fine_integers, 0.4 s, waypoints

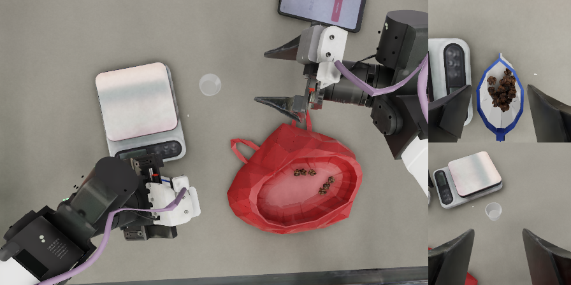R 418 -128 141, 19 92 -35, 98 -20 0, 68. L 233 45 42, 15 -63 -76, -98 -22 -1, 77. Camera 302 0 706, 2 -9 -100, 2 -100 9
41787,-12771,14056,-16348,-13407,-11444,6798,23301,4480,4177,20345,-16320,7593,7684

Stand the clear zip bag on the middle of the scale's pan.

41807,-12781,14059,-16357,-13412,-11447,6872,23103,4480,4072,20325,-16314,7475,7710
